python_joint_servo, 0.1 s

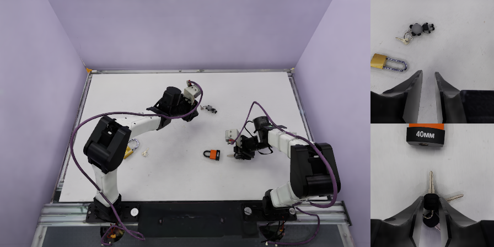R joints 4 87 40 -35 -39 -74, 238 -205 29, 7 63 -77, 99 -13 -1, 23. L joints -34 111 71 10 18 2, 410 -27 110, 51 -71 -49, -77 -63 12, 16. Camera -156 7 953, 51 1 -86, 0 -100 -2
right.servo_j([0.074, 1.513, 0.696, -0.605, -0.684, -1.294])
right.gripper.move(0.023)
left.servo_j([-0.586, 1.937, 1.234, 0.166, 0.315, 0.041])
left.gripper.move(0.016)

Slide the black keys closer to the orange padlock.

right.servo_j([0.065, 1.492, 0.682, -0.591, -0.724, -1.274])
right.gripper.move(0.000)
left.servo_j([-0.677, 1.798, 1.101, 0.135, 0.209, 0.278])
left.gripper.move(0.000)
